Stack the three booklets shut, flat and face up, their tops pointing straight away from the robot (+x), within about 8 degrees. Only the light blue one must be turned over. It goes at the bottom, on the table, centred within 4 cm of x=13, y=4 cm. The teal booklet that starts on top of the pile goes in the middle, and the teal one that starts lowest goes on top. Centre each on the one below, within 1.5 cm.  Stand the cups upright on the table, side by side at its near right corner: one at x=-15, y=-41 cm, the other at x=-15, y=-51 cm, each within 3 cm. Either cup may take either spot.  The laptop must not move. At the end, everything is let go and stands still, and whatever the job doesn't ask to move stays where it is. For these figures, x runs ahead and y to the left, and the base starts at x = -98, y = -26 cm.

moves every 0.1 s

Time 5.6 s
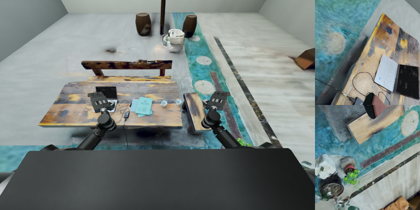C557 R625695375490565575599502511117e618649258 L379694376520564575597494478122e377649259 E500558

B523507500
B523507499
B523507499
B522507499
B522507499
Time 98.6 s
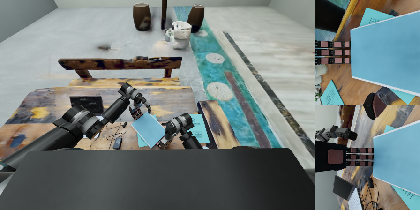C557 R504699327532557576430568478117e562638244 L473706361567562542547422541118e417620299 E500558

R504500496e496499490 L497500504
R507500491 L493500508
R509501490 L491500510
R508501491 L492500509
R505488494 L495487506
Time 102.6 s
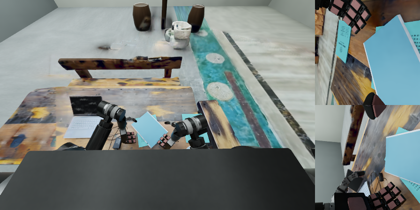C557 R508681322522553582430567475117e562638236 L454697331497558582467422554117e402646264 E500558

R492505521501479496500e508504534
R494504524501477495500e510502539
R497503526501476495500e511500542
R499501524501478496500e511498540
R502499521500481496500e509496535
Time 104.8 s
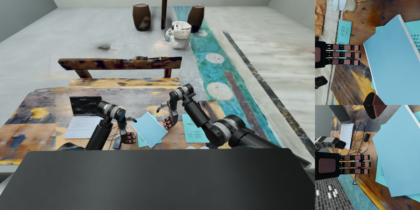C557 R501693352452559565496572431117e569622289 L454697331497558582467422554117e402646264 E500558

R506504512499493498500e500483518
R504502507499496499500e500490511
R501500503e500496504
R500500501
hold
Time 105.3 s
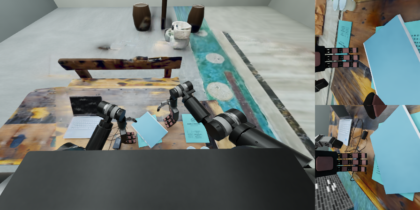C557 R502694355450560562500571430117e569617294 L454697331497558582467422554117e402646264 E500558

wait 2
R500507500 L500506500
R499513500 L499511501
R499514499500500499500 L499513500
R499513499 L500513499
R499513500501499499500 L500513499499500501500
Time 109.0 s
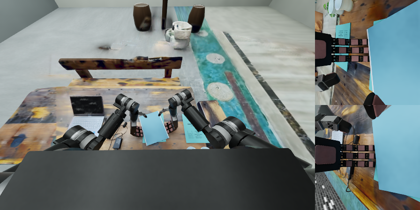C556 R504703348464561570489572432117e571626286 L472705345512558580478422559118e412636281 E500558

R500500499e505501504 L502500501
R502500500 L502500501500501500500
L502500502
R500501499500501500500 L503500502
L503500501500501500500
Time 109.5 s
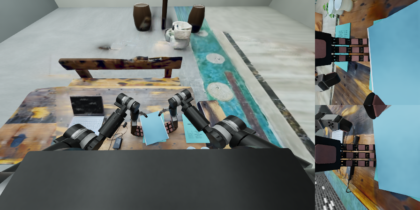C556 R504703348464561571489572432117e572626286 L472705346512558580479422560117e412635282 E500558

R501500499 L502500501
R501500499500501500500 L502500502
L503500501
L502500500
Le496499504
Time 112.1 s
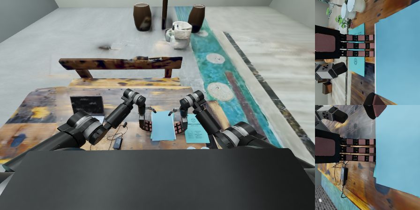C556 R526703348476562575483573434117e587635282 L492703356531555578477425562117e421623293 E500558

R509500500 L509499503500501498500
R507501500 L507500502
R506501500 L506500501
R506500500 L507499502500500499500
R506500499499501499500 L507499502500500498500
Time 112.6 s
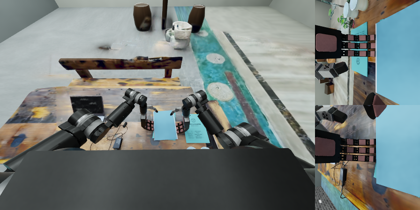C556 R530703349477562575482573434117e590636282 L496703357533554578476425562117e424620294 E500558

R506501499 L506499501
R505501500 L505500501500501499500
R504500500 L504500502
R504500499 L504499502
R503500499 L504499501500500499500
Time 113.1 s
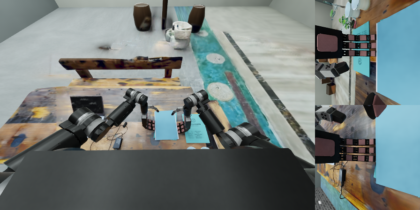C556 R532703349477562575482573434117e591636282 L498703358534554577475426562117e425618295 E500558

R503501499 L504500501
R503501499 L503500501
R502500499 L503500500
R502500499 L503500500500501499500
R502501499 L503499501
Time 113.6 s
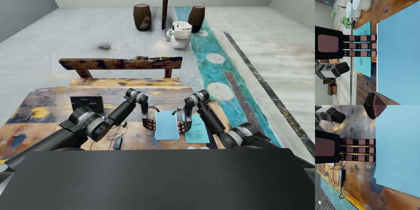C556 R534703350477562575482573434117e593637282 L500703358535553577475426563117e426617295 E500558

R502501498 L503500501
R502500498 L503500501
R502500499 L503500501
R502500499500501500500 L503500500e498501502
R502501499 L503499500500500499500e497501502
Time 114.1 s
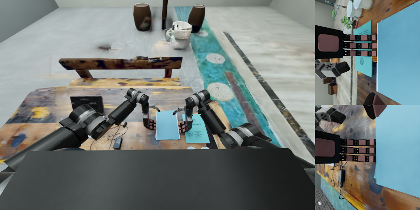C556 R535703350478562575481573434117e593637282 L501703358535553577474426563117e427616296 E500558

R502501498 L501500501
R502500498 L502500501
R501500499 L503500501
hold
hold
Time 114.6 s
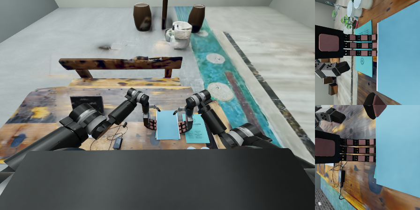C556 R536703350478562575481573434117e594637282 L502703358536553577474426563117e428615297 E500558

hold
hold
hold
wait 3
R506498499500500502500 L498499500
R511495499500499505500 L496498500
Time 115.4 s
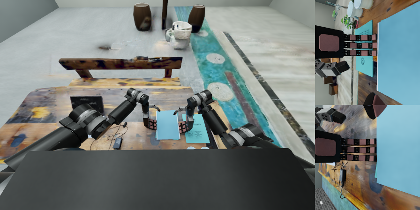C556 R537702350476562575480573434117e596638281 L501702359536553577474426563117e427616297 E500558

R512495499500499506500 L496499499501499499500
R513495499500500506500 L495500499e491509498
R514495499500501506500 L495500499
R513496500500501506500 L495499501
R507498506500500503500 L497497502
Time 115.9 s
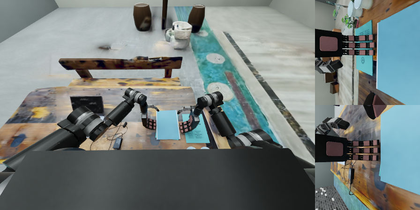C556 R543699350469558575472570434117e605640278 L499701359535552578473426562117e423619296 E500558

R502500511 L499494503
R499500513 L500492504
R499500512 L500493504
R499499513500500501500 L500493504
R499499513 L500492504
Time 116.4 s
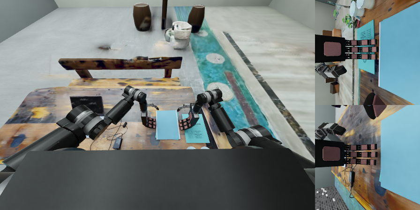C556 R543699357469558575471570434117e604638283 L498698360535552578473426562117e422618297 E500558

R500500513 L500492505
R499500512 L500493505
R493499506 L498496502
R488499501 L495500500
R486500500 L494502500
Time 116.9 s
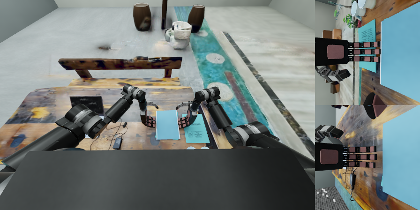C556 R540699361469558575471570434117e601635287 L497695362536552578473426562117e421618298 E500558

R486501500 L494502500500500501500
R486500499 L494501500
R487500499 L495501500
R492500500 L497501500
R492500500 L497501500500501501500
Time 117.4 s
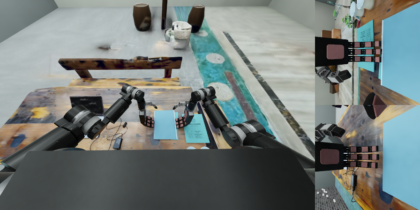C556 R534699361469558575471570434117e596634288 L495696362535552578474426562117e419619298 E500558

R490500500 L496501500
R490500499 L496501500
R492500499 L496501500
R493500500 L496501500500500501500
R493500500 L497501500
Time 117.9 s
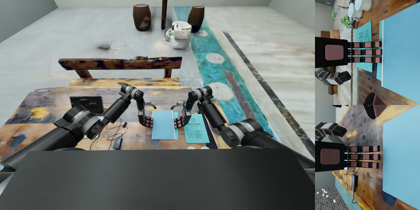C556 R530699361469558575471570434117e593632288 L493696362535553578475426562117e418620298 E500558

R493500499 L498501500
R494500499 L497501500
R495500500 L497501500
R495501500 L498501500
R496500500 L498501500e497498504
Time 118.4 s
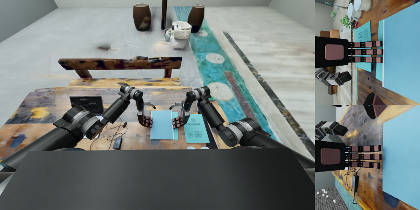C556 R527699361469558575471570434117e591632289 L491696362535553578475426562117e417620298 E500558

R496500500 Le497498504
R497500500 L498500500
R497500499 L499500500500500501500
R498500499
R499500500
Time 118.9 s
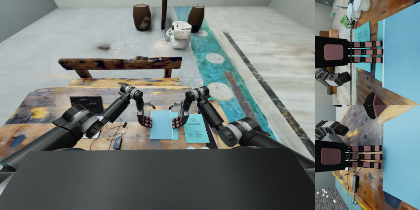C556 R525699361469558575471570434117e590631289 L491696362534553578476425562117e416620299 E500558

hold
R501501500
R502501500
R502500500
R502500499
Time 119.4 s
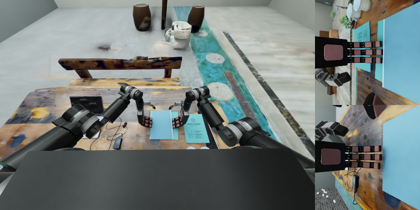C556 R526699361469558575471570434117e590631289 L491696362534553578476425562117e416620299 E500558

R502501499
R503501500
R503500500
R502500500
R502500500
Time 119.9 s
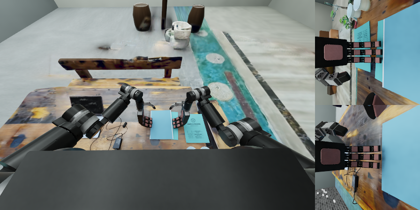C556 R527699361469558575471570434117e591632289 L491696362534553578476425562117e416620299 E500558

R503500500
hold
hold
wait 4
R501502500500500501500 L499503500
R501503500 L498505500499500500500
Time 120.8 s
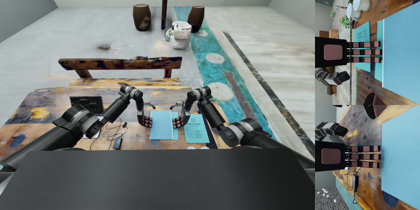C556 R528699361468558575471570434117e592632289 L490697362534553577476425562117e416620299 E500558

R502503501500501501500 L498505500
L500502501
L500502500
L500503500
L500504500
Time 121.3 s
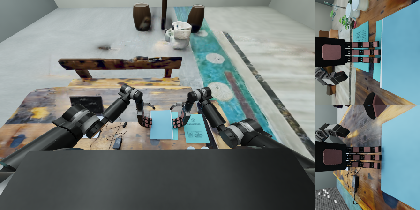C556 R528700362468557576470569435117e593632288 L490699362534554577476426562117e417620299 E500558

L500504500
L500503500
L500502500
L500502500
L501503500
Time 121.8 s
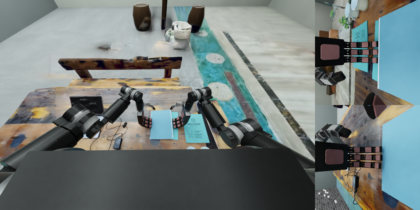C556 R528700362468557576470569435117e593632288 L490700362534554577476426562117e417619299 E500558

L501503500
L500502499
L500502499
L500503500
L500503500
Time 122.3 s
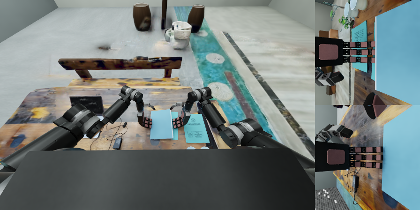C556 R528700362468557576470569435117e593632288 L490702362534554577476426562117e418619299 E500558

L500502500
L500502500
hold
hold
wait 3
R494500500 L501501500
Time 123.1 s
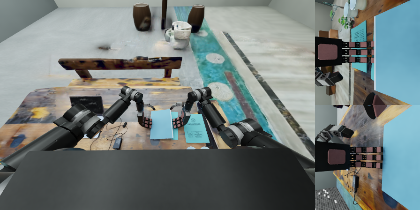C556 R528700362468557576470569435117e592632288 L490702362534554577476426562117e418619299 E500558

R488500500
R486499500 L500500499500499501500
R486499500 L500500499
R486499500 L501501500
R485500500
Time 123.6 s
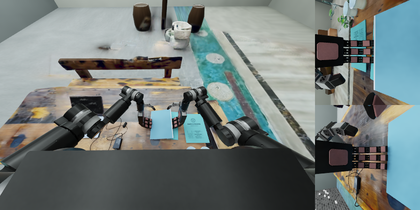C556 R521700362469557576470569435117e588630290 L490702362533554577476426562117e418619299 E500558

R488500500
R494499500
hold
R500490500499500505500 L491488500500500497500
R500480500499500510500 L482477500500500493500
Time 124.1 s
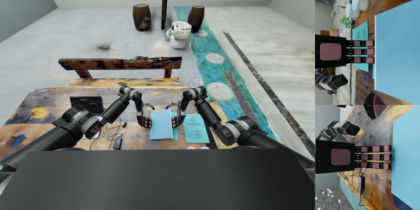C556 R518697362466557575468568434117e587629290 L489700362534553577475426562117e416621299 E500558

R502478501500501509500 L480479500500500492500
R502479500500501506500 L482481500500500494500
R501478500500500506500 L482480500500500494500
R500477500501500506500 L482479501500500493500
R500488500501500503500 L489489501500499496500
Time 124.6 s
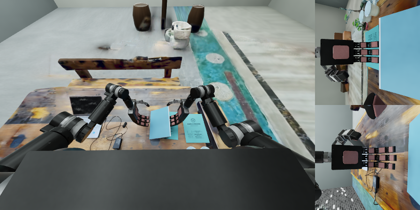C556 R518684362459551576458563435117e592632288 L479688362542548577465430562117e398628297 E500558

L496499501
hold
hold
hold
R496484501500500505500 L486484500500501494500
R492468501500500509500 L472468500500501488500
